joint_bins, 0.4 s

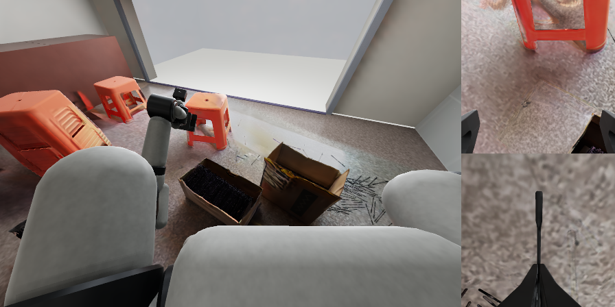R joints 4 92 -69 -81 -20 -12 4, 36 -503 75, 0 3 -100, 100 3 1, 2. L joints -11 19 6 -130 11 88 -2, 596 273 429, 74 11 -66, -4 -98 -21, 89. Torso joints 52. Base. Camera 63 60 774, 71 1 -71, 0 -100 0

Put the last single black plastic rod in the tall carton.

128 128 127 127 128 128 128 0 128 128 128 128 128 128 128 252 128 128 128 128
